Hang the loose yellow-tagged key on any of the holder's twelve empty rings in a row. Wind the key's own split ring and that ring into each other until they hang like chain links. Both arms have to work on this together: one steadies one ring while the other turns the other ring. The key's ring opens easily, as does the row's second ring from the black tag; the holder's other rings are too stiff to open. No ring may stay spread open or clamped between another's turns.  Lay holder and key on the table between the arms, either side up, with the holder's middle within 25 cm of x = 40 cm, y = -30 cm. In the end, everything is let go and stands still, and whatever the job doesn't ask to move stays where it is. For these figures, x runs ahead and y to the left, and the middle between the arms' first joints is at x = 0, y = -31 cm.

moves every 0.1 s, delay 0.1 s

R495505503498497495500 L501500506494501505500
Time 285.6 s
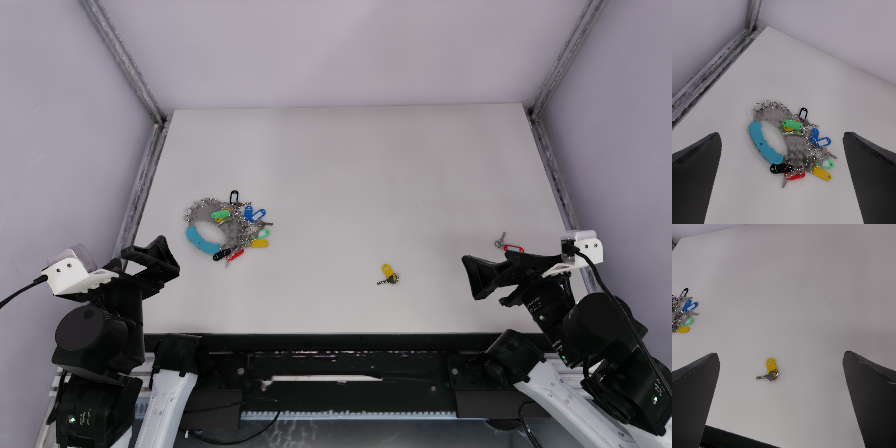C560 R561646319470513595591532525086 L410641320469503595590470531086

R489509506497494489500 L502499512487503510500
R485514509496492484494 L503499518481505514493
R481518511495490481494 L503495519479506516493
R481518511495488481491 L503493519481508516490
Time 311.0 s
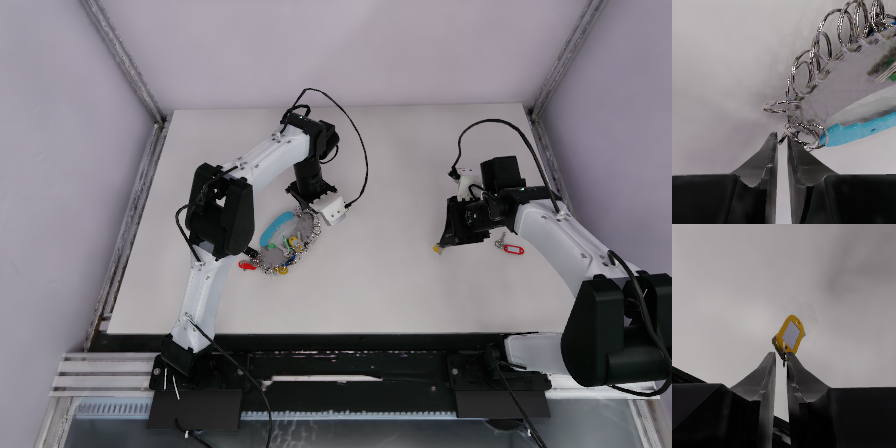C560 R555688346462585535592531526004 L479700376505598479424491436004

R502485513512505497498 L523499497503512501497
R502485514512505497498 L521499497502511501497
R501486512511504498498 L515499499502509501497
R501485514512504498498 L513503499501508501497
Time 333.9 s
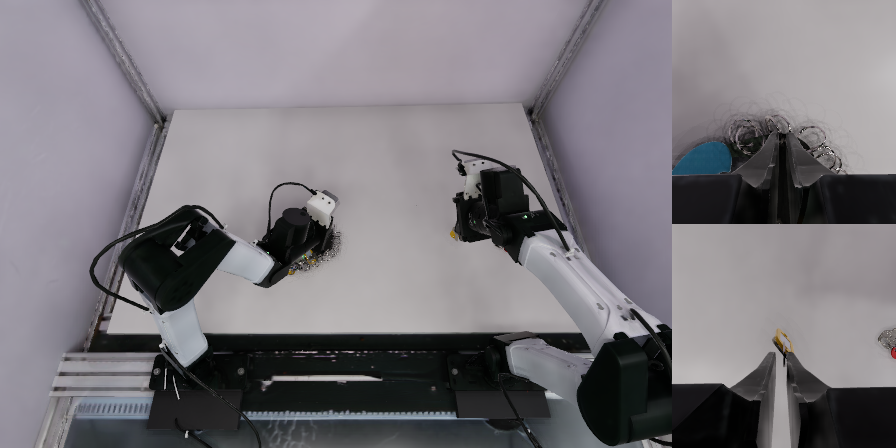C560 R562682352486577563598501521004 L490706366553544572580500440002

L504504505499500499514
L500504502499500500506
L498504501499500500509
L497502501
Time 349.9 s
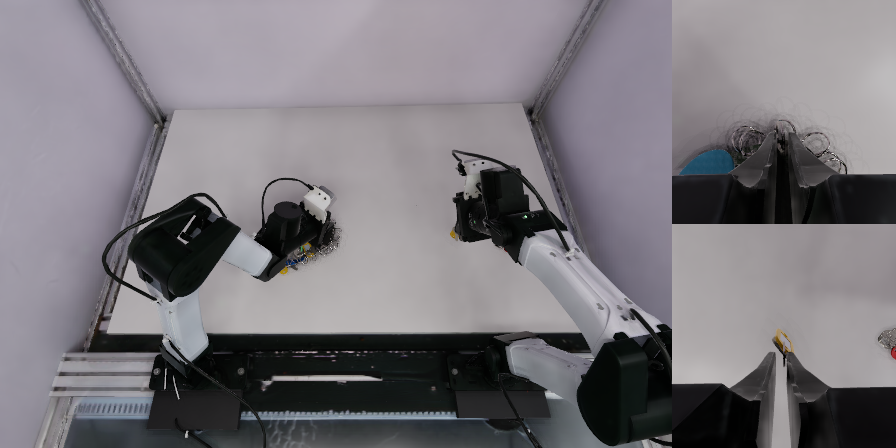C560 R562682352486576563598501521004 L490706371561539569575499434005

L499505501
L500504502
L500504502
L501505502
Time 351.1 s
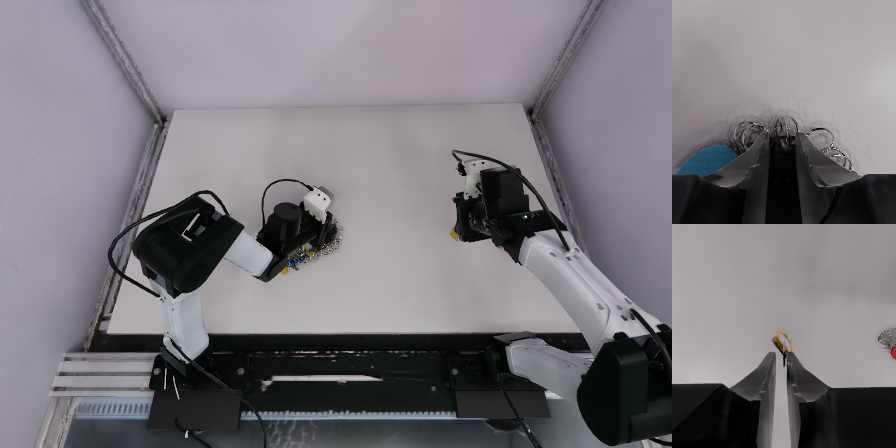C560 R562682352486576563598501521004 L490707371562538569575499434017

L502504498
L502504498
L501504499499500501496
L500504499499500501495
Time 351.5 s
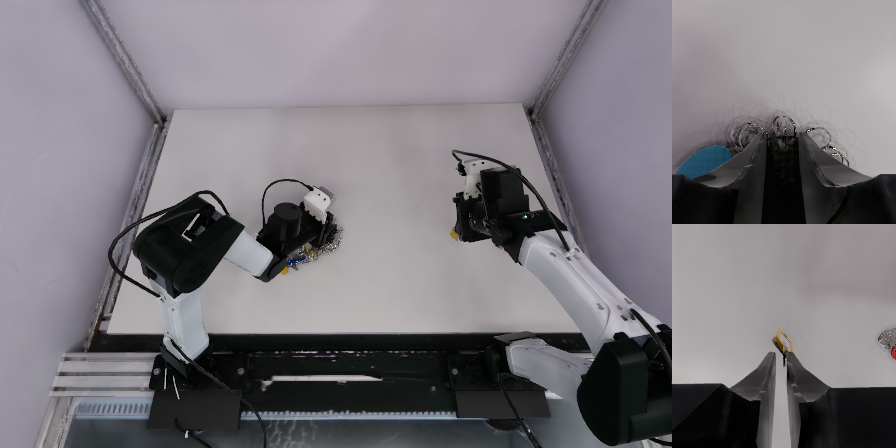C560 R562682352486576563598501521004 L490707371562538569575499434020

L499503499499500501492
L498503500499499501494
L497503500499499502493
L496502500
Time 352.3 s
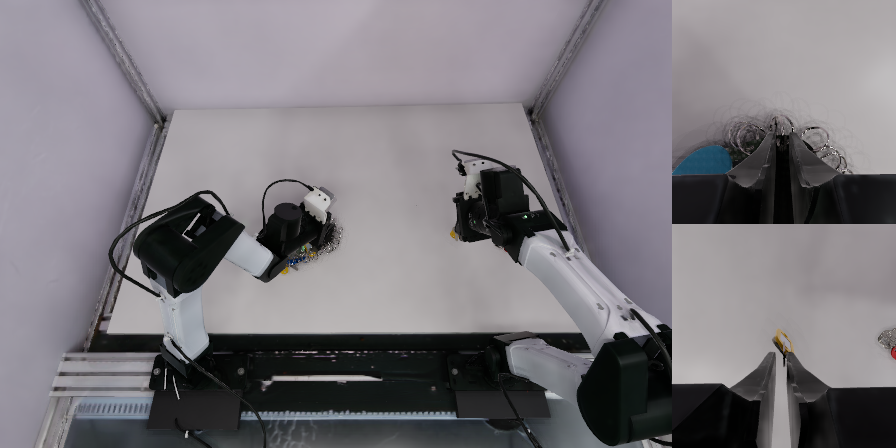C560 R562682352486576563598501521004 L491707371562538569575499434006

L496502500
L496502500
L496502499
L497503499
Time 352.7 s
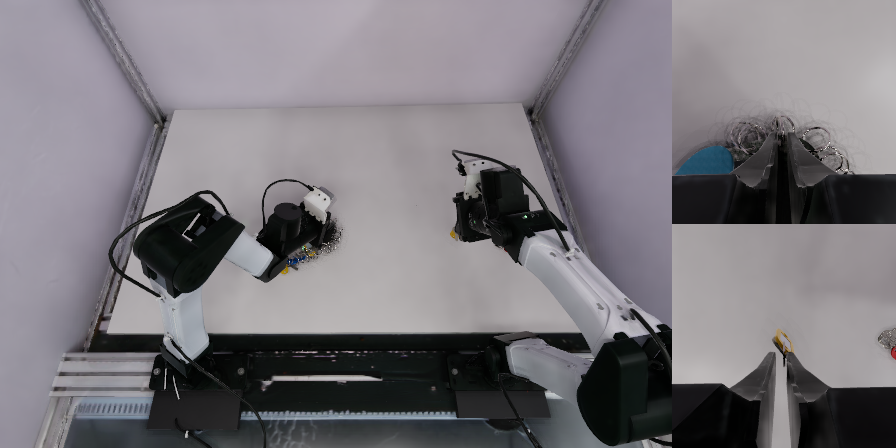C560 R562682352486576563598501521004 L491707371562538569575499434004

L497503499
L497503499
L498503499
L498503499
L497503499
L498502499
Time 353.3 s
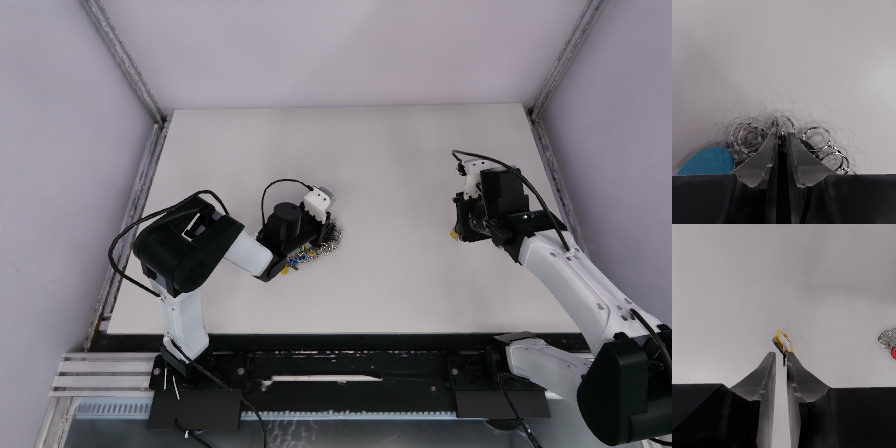C560 R562682352486576563598501521004 L491707371562538569574499433004

L498502499
L498502499
L498502499
L498502499
L498502499
L499502499
L499502499
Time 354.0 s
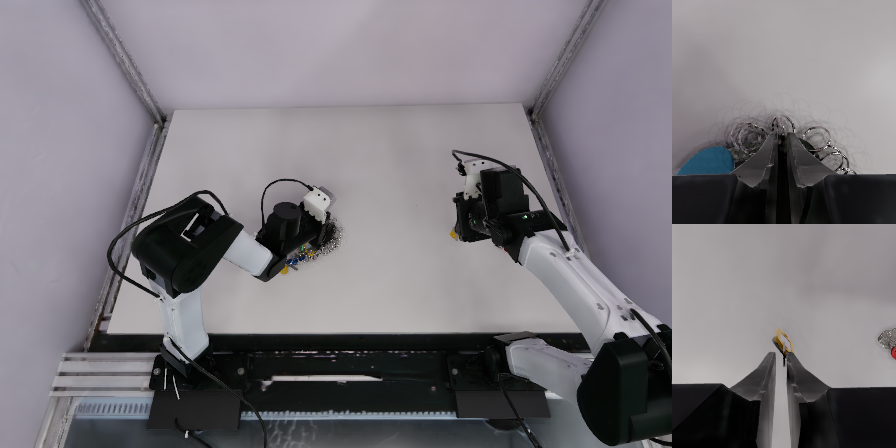C560 R562682352486576563598501521004 L490707371562538568574499433004

L499502499
L499502499
L499502499
L499502499
L500502499
L500502499
L500502499
L500502499
L500502499
L500502499
L500502499
L500502499
L500502499
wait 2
L499501499500496502497
L498501500501493503497
L498501501502489504497
L497501501503487505497
L496501501503486505497
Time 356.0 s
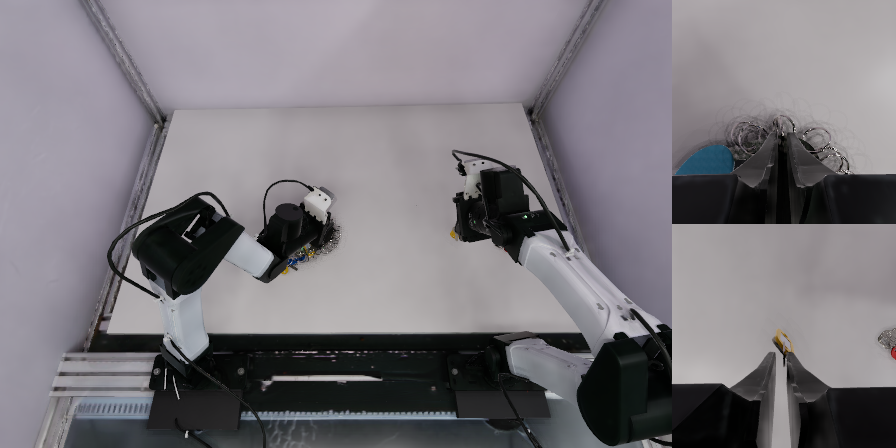C560 R562682352486576563598501521004 L490707371558539572577501437004

L496501501503486505497
L496501501503485506498
L497501502503485506498
L497501502503485506498
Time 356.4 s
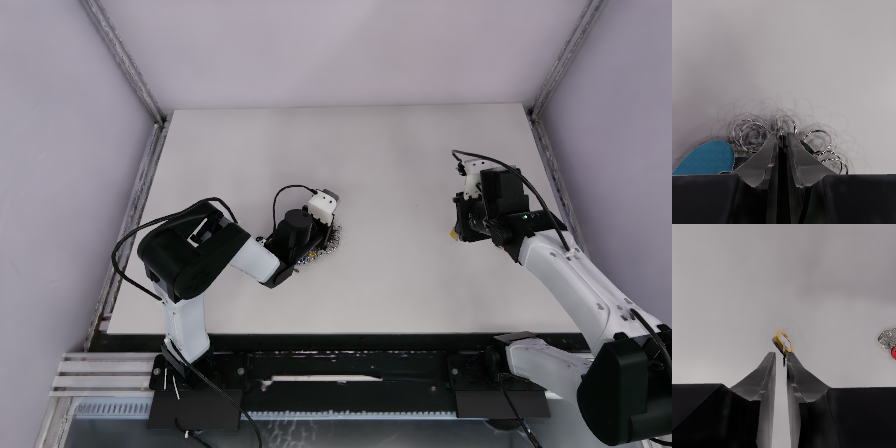C560 R562682352486576563598501521004 L489707371548538579584506446003

L498501503503485506498
L499501504502486505498
L499501504502486504498
L500501505502486503499
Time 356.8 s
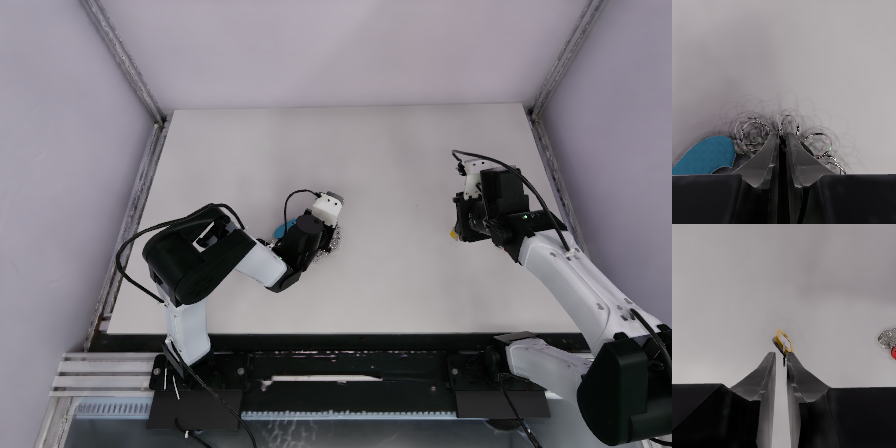C560 R562682352486576563598501521004 L489707370536539585589512457002

L500501505502485502499
L501501505501485502499
L500501505501485501499
L500501505501485501499
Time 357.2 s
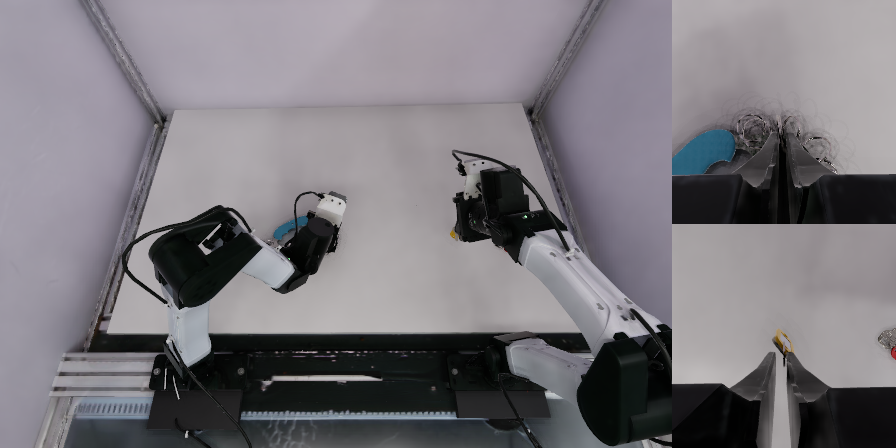C560 R562682352486576563598501521004 L488707370525539589594514468002

L500501505501486501499
L500501505501485501499
L500501504502485500499
L501501504502485500499
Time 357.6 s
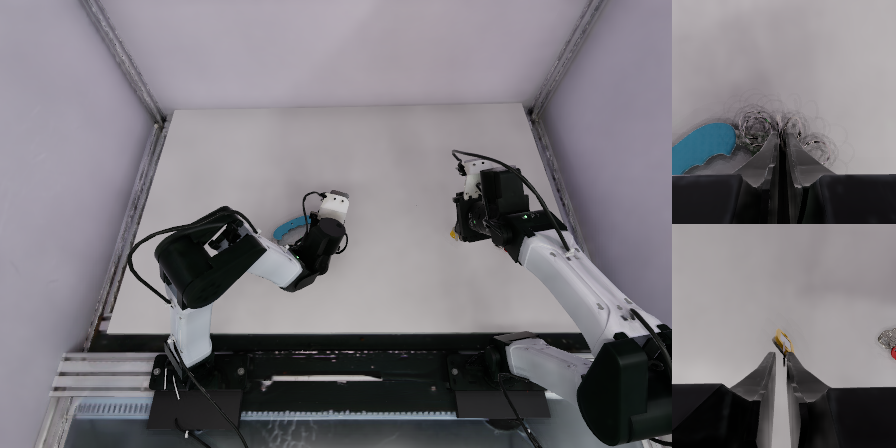C560 R562682352486576563598501521004 L488707370512539591597515481002

L501501503502486500499
L501501503501489500514
L502501503501492499506
L502501502501495499500
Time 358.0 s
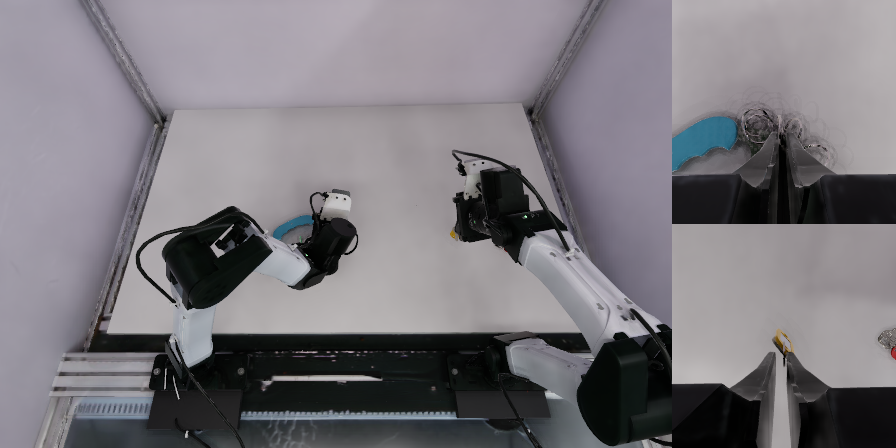C560 R562682352486576563598501521004 L487707371502539592598516491007

L506502502
L506501502
L506501502
L506501501
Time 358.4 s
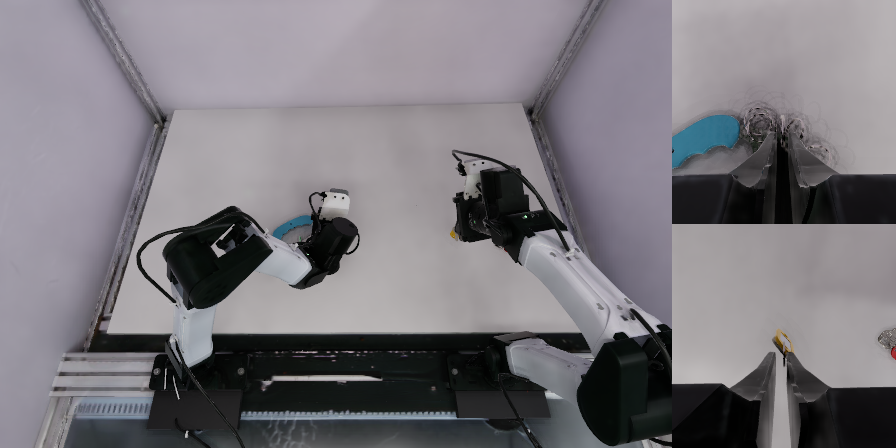C560 R562682352486576563598501521004 L487707371500538592599515494005

L505501501501501500508
L505501501500502499508
L506501500500502499507
L507501500500503499500
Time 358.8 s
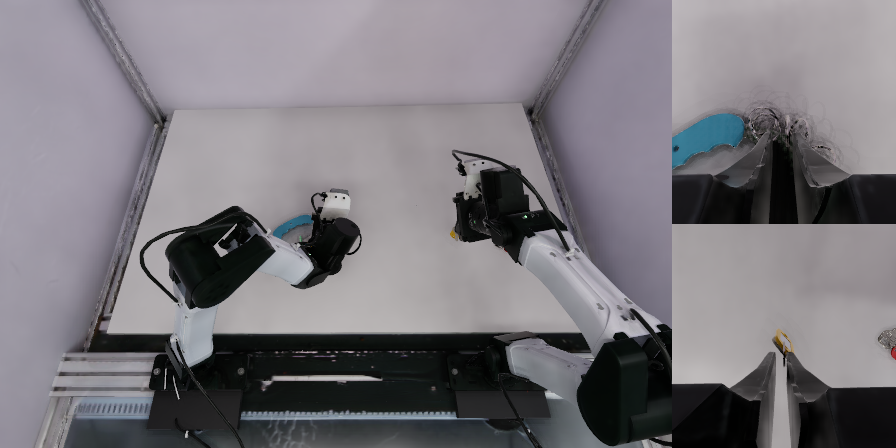C560 R562682352486576563598501521004 L486706371497537593598517496012

L508501500500503499500
L508501500500503499500
L508497495500503499500
L508493490500503498500
L508490485500503498505
L507486481499503498505
L500482484498508496509
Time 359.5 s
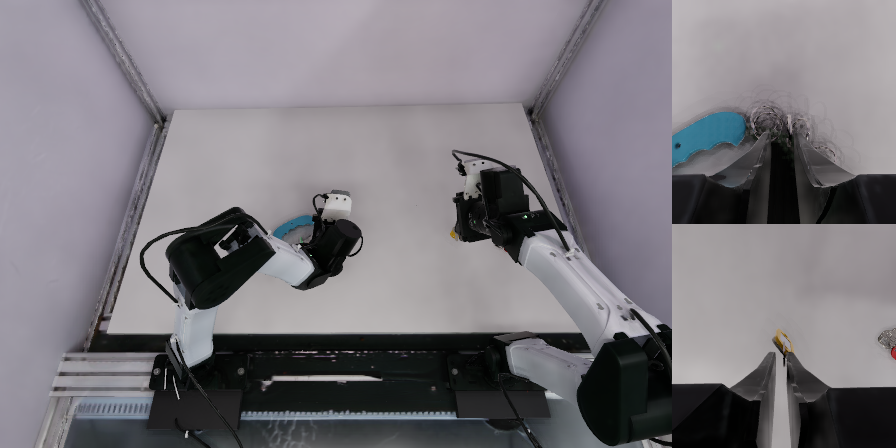C560 R562682352486576563598501521004 L487706369497538593598518496015

L494478490498513493506
L489474497498516491509
L490470503499519489506
L492465507500520488510
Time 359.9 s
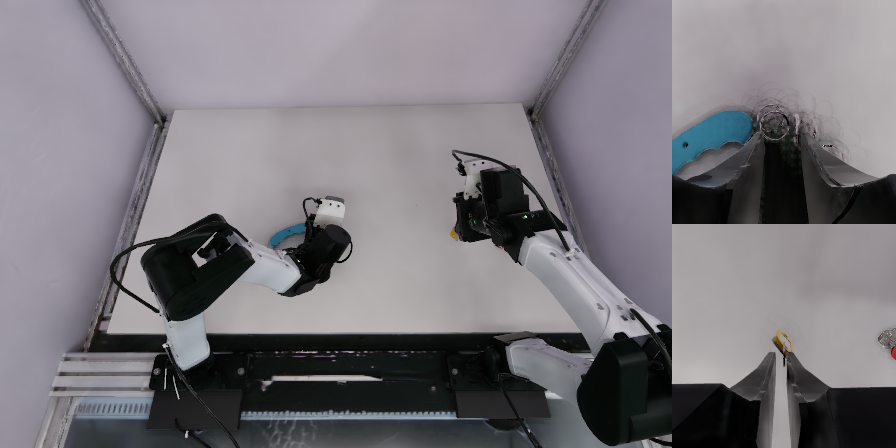C560 R562682352486576563598501521004 L483706364506545589598516486025

L497461508502522487506
L501457508504523486509
L502457507504524486506
L500465505505524489507
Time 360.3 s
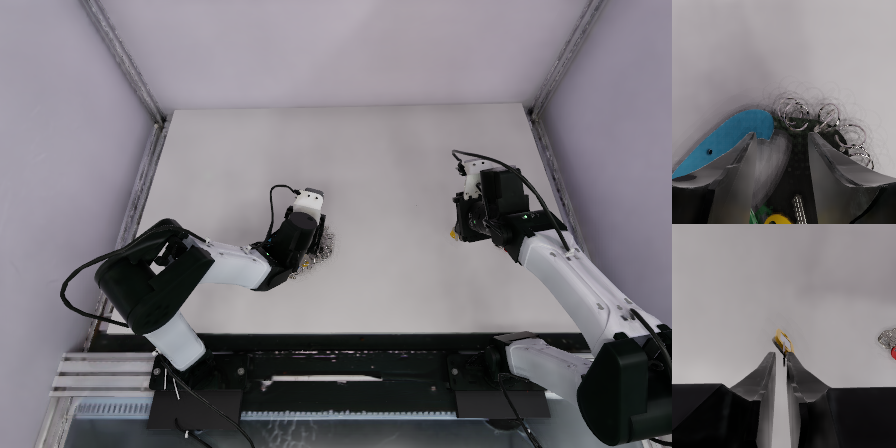C560 R562682352486576563598501521004 L476703364521551584596507471036

L499472505506525492500
L499478504507525494500
L499480504508526495500
L499476505509525495505
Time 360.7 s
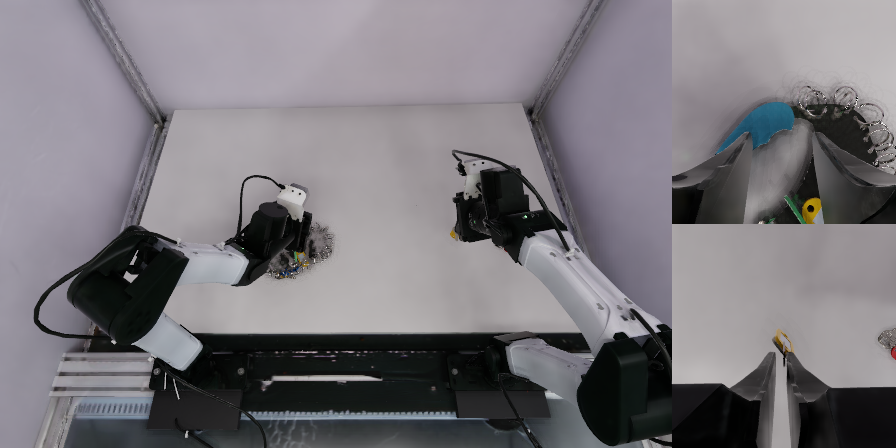C560 R562682352486576563598501521004 L470703364536555576590500457041

L499473506511526494505
L499472506511526494506
L498474506512526495500
L503474505512521496500
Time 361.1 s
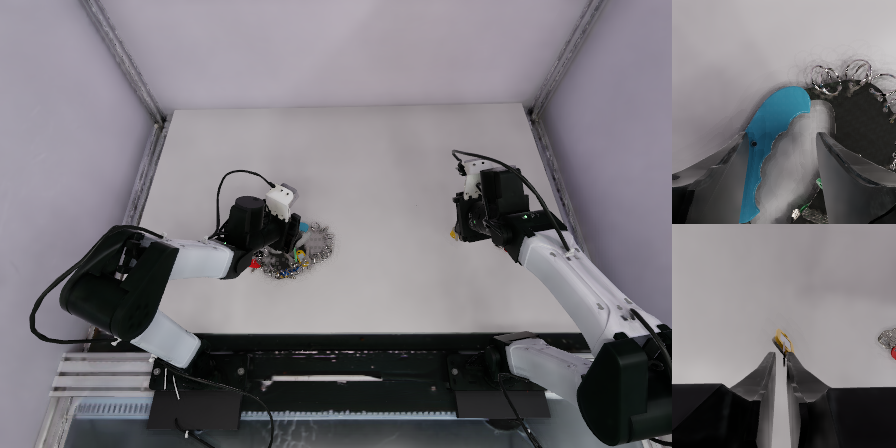C560 R562682352486576563598501521004 L465705364549556566582495443047

L504474505513520496500
L504474507513519496500
L502474509513519496500
L502474512513515496500
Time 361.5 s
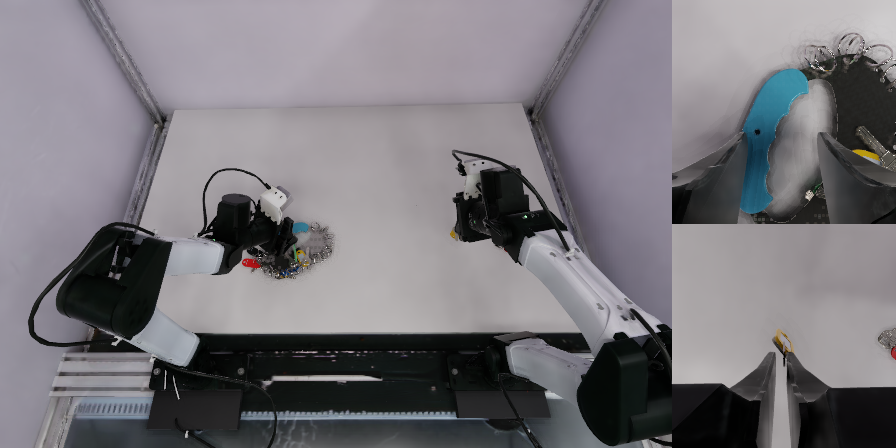C560 R562682352486576563598501521004 L463706363559557558573492433047

L504473513514514496506
L505473515514514496506
L503474516514514496500
L500476517513514497500
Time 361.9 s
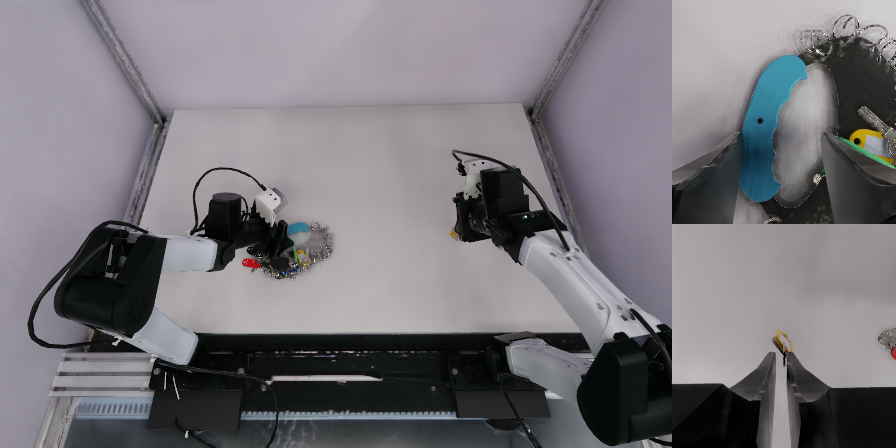C560 R562682352486576563598501521004 L461706362564556552568491427053

L502476516513513497500
L505475515513511497500
L508475514514509497500
L508475515514507497500
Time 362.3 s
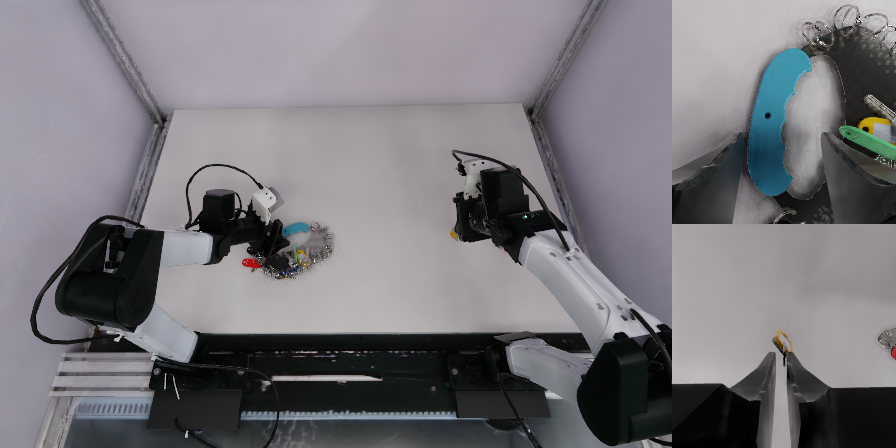C560 R562682352486576563598501521004 L459706362568556548563490423053

L507475517514506497500
L507475517514505497500
L506476516513504497500
L504479515511503497500
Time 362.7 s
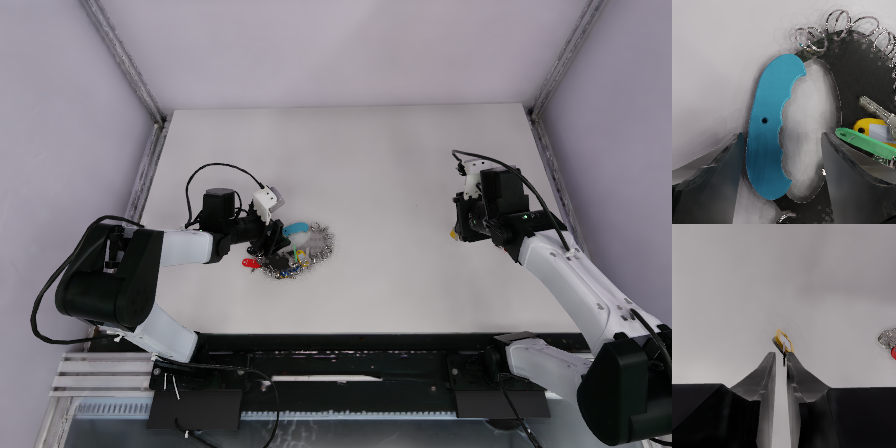C560 R562682352486576563598501521004 L461705363570554547560492420053

L502483512509501498500
L501487509506500499500
L500492505504500499500
L500495502
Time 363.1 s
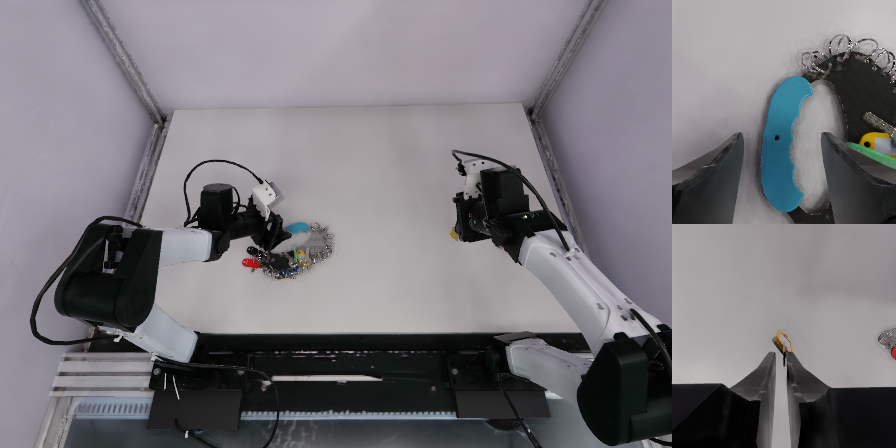C560 R562682352486576563598501521004 L461701366572549549558497419053

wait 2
L499501499
L499502499
L499502499
L499502499
L500502498
L500502498
L500502498
L500502498
L500502498
L500502499
L500502498
L500502498
L506501496500500501500
L511502493501500502500
L519502490503500503488
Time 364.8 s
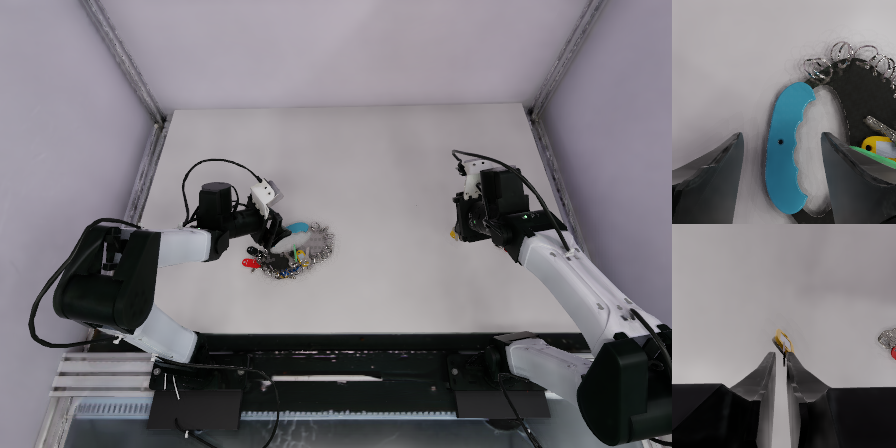C560 R562682352486576563598501521004 L462699366572548550558498418053

L527503486505500504488
L532505486507500506480
L533504490508499506488
L530503497509497506480
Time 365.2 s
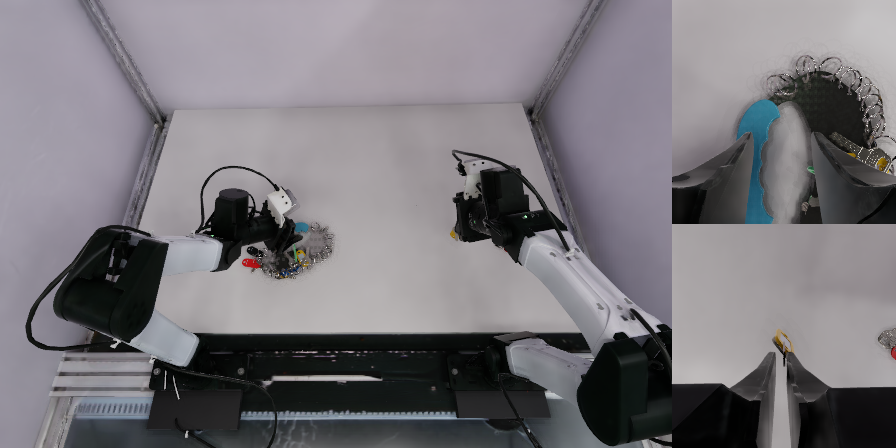C560 R562682352486576563598501521004 L471700361573548548553503415035

L526503502509496505488
L514505505506494504492
L509512508503494503500
L505516511501494503500
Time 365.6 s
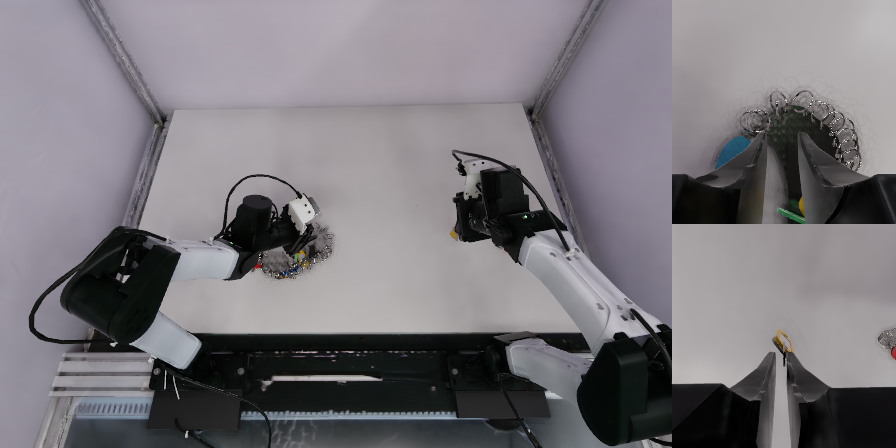C560 R562682352486576563598501521004 L480699360573547550551512415019

L505515510500495502500
L507512511501496501500
L508505513502497500500
L509503514503497499500
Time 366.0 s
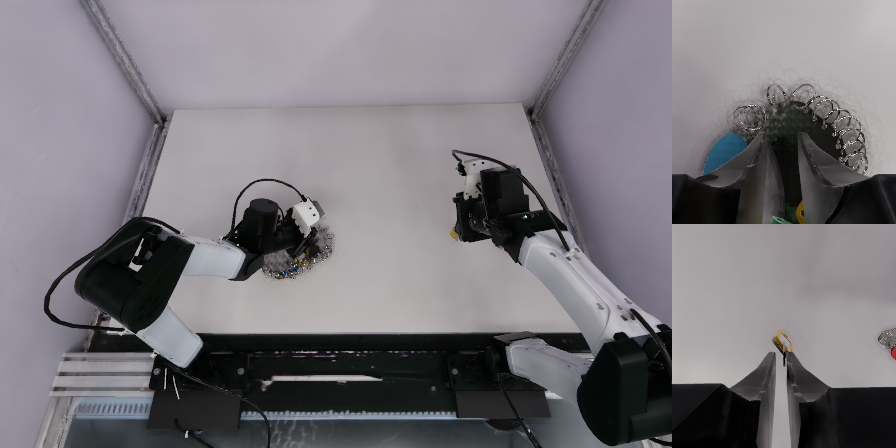C560 R562682352486576563598501521004 L481704361570550551553512416019

L509504513502498499500
L509505512502498499500
L508504510
L508502510502498500500
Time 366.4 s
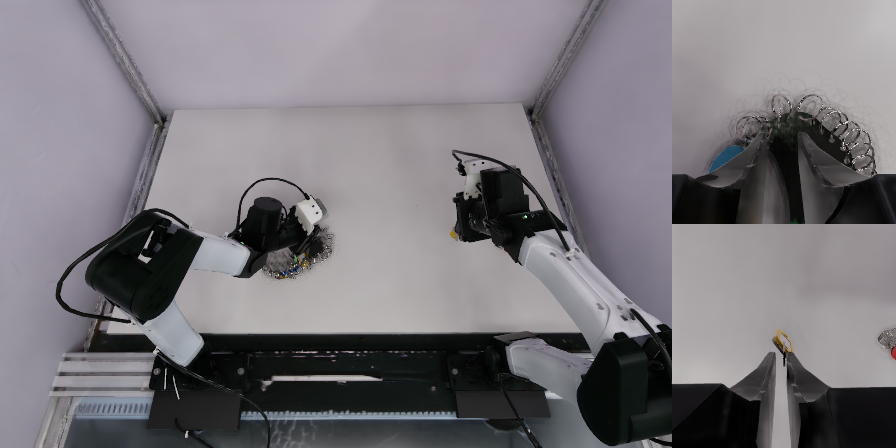C560 R562682352486576563598501521004 L482705363570549552553512416019

L509502509502498500500
L507502509502498500490
L506503507501498500490
L503503506501497500493
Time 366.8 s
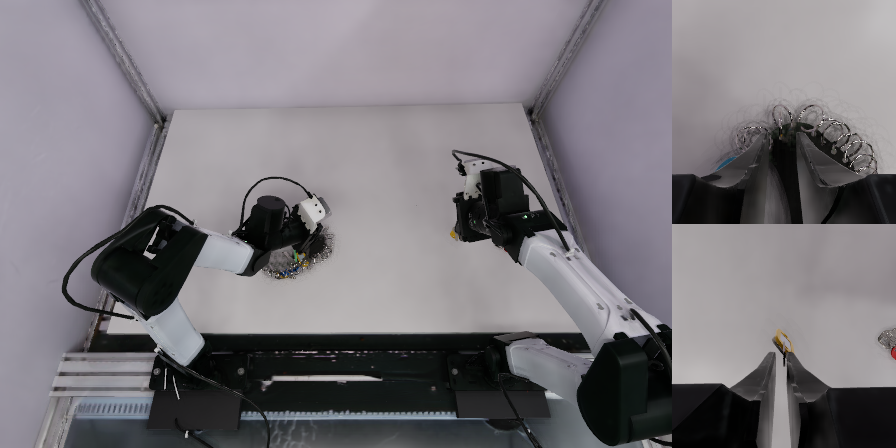C560 R562682352486576563598501521004 L484705364570549552553513416013

L503502506
L503502506
L503502505
L503502505
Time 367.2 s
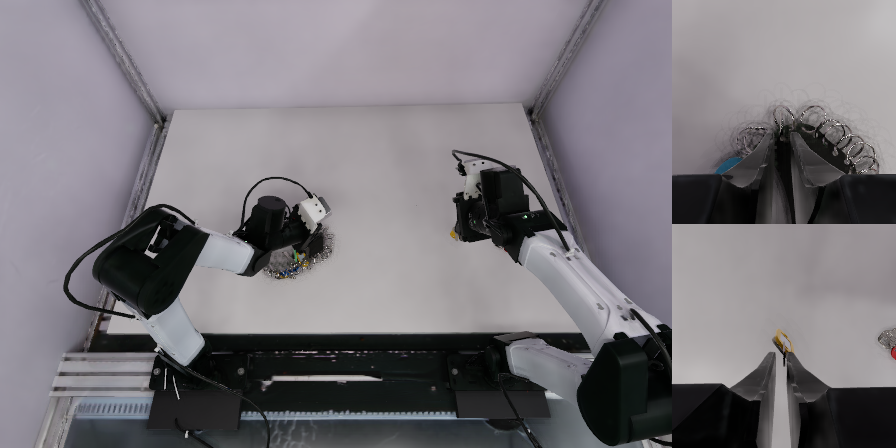C560 R562682352486576563598501521004 L484705364570549552554513417009

L502500504
L501499503
L500499502
hold
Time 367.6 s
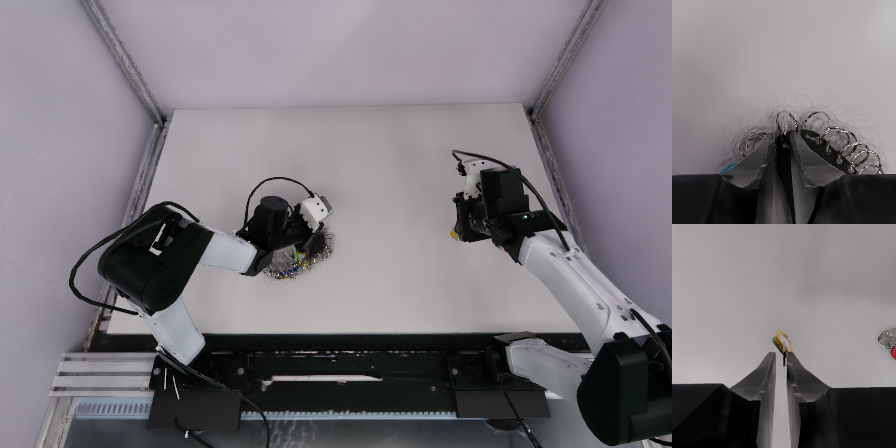C560 R562682352486576563598501521004 L484706366569548554555514418009

L500500499500501500491
L500501499500501500491
hold
hold
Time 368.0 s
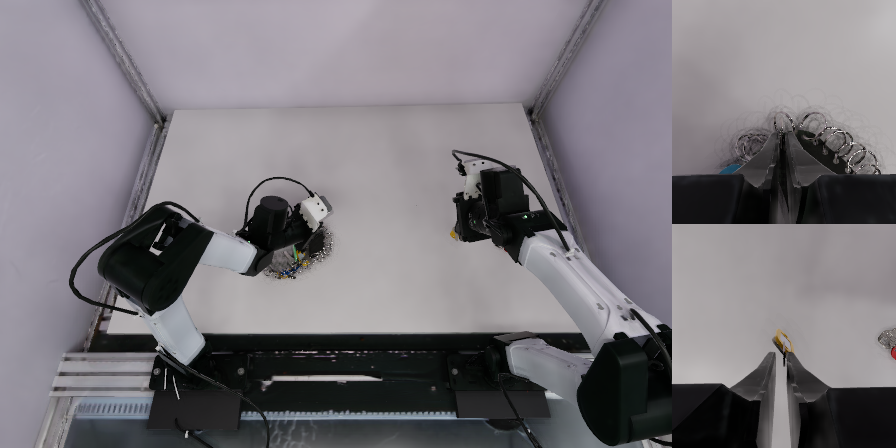C560 R562682352486576563598501521004 L484705366569548554555514418002

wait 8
L500500499499496500499
L500500499499492500499
L500500500500487500499
L499500500500484501499
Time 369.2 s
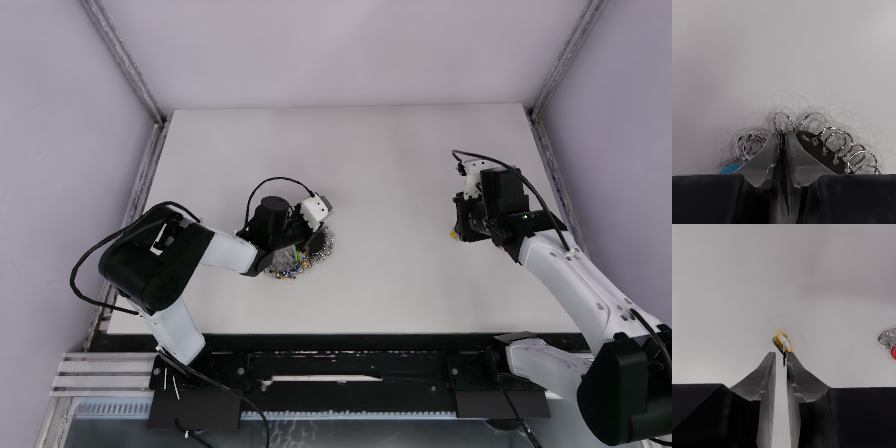C560 R562682352486576563598501521004 L485705366568548556557514419002

L496500501500481500499
L493500502500479500499
L491500503500478500499
L491500503500478500499
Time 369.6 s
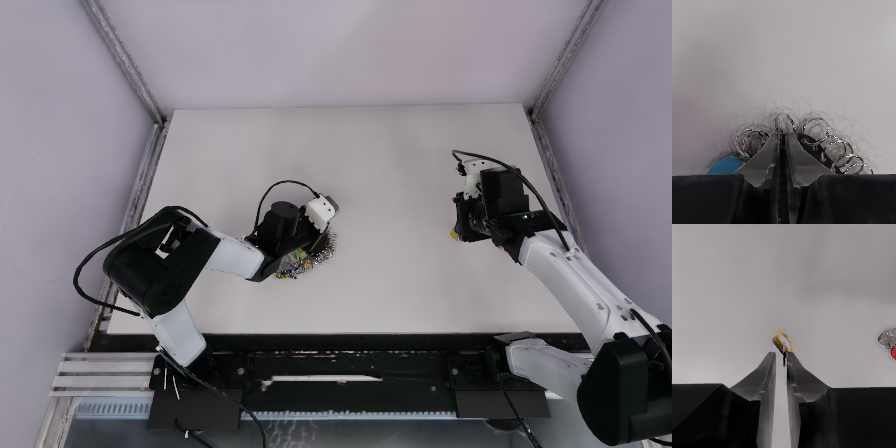C560 R562682352486576563598501521004 L486705365559548564567515427002

L490500503500478500499
L490500503500478500499
L490500503500478499499
L490500504500477499499
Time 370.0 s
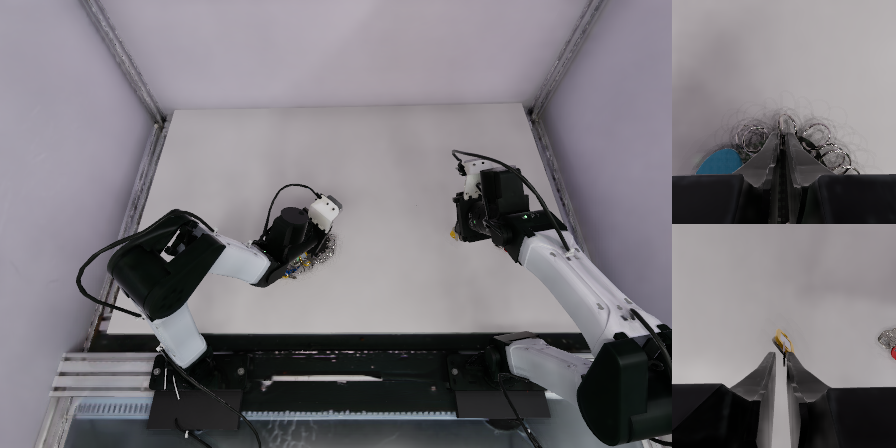C560 R562682352486576563598501521004 L486705365551548571575515436002

L490500505500477500499
L490500505500477500499
L490500505500477500499
L491500504500477500499
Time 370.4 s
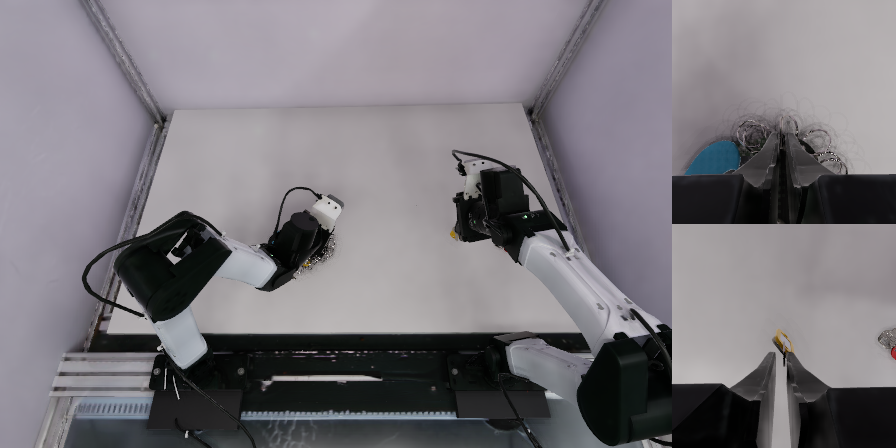C560 R562682352486576563598501521004 L486705365538548579585516450002

L491500504500477500499
L491500503500477500499
L490500503500477500499
L489500502500477500499
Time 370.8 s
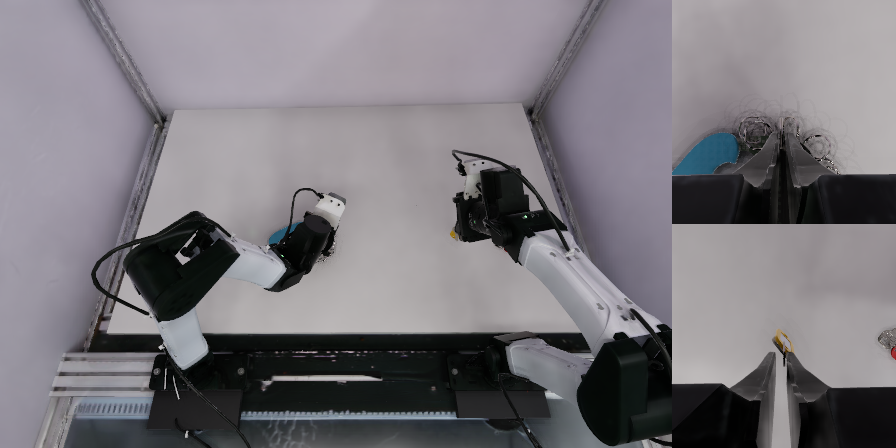C560 R562682352486576563598501521004 L486705366527547584591517462002

L489500502500477500499
L489500501500477501499
L489500501500477501499
L489499500500477501499
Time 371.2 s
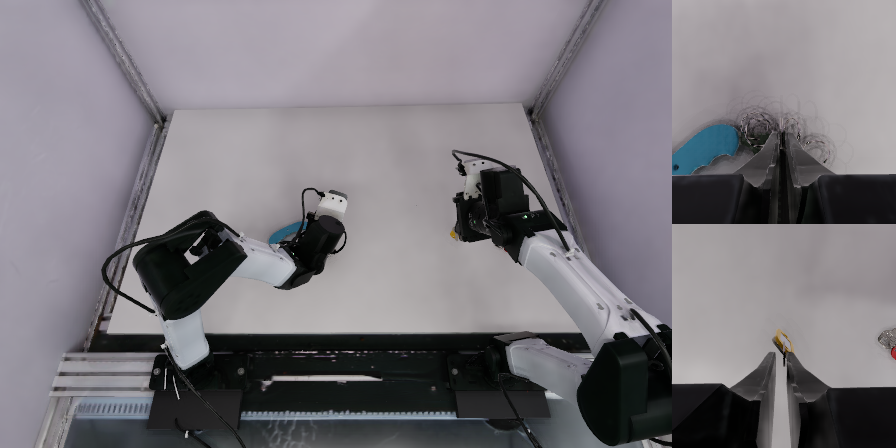C560 R562682352486576563598501521004 L486705366513548587596517476002

L488499499500477501499
L488499498501477500499
L488500498501481501499
L488500497502486501499
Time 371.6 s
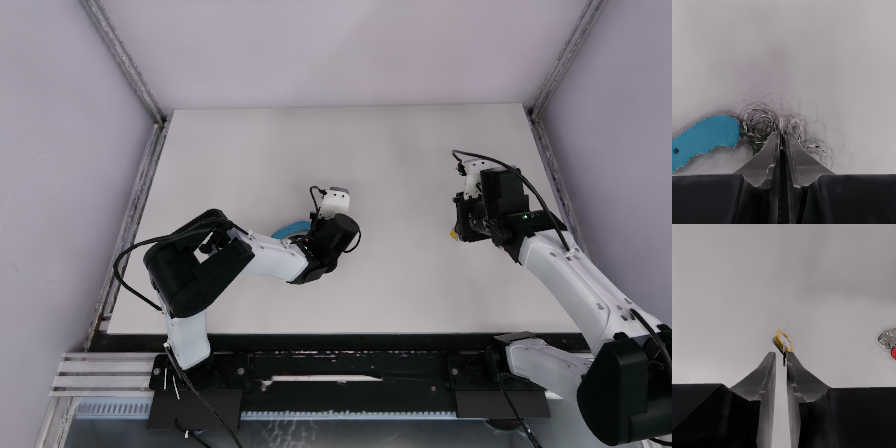C560 R562682352486576563598501521004 L486705367499548588598517491002

L489500497502490501499
L489500497501492501499
L489500497501493502499
L490500497501493502499
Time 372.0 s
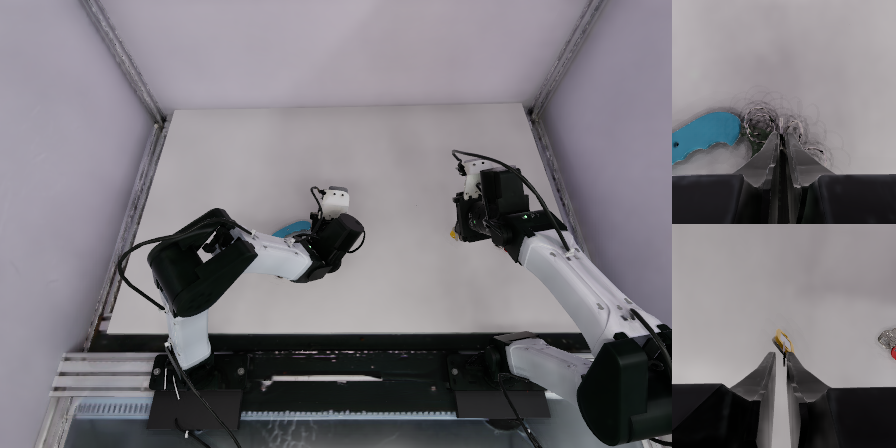C560 R562682352486576563598501521004 L485705367495548588599516496002

L490500497501494502499
L493500498501496502499
L495499500501498502499
L497499500
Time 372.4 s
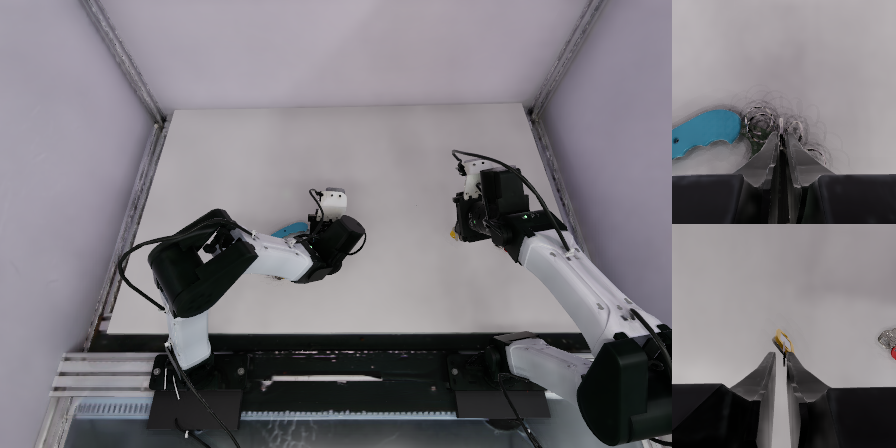C560 R562682352486576563598501521004 L484705366491547588599517501002

L498499501
hold
hold
L499500500500500501514
L498501500500500501508
